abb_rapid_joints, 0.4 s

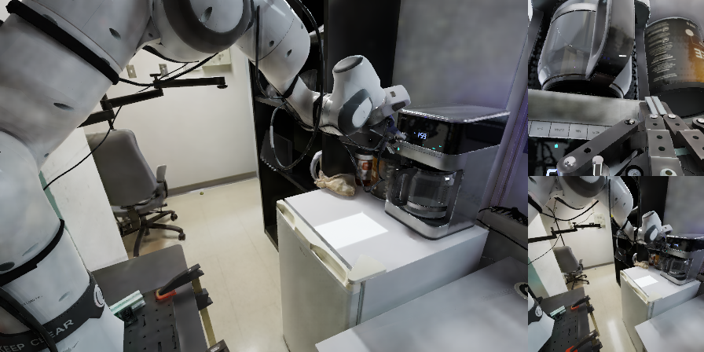R joints 16 48 -6 -85 3 172 2, 855 168 249, 65 10 -76, -16 99 -1, 0. Camera 200 -380 528, 34 85 -41, 91 -40 -7
MoveAbsJ [16.0,47.7,-5.7,-84.7,2.5,172.2,1.8], vmax, fine, tool0;
g_MoveTo 0.0;

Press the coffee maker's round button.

MoveAbsJ [13.4,49.8,-2.9,-80.4,2.7,169.1,-0.4], vmax, fine, tool0;
